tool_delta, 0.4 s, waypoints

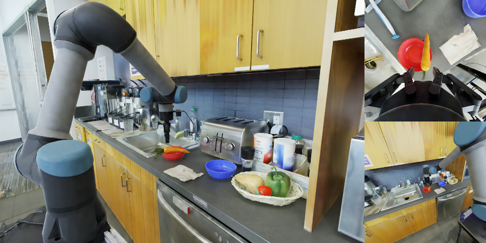R -88 293 1008, 1 100 0, 6 0 -100, 55. Camera 416, 0 19 98, 100 2 0

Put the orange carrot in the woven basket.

R501508549500500500501
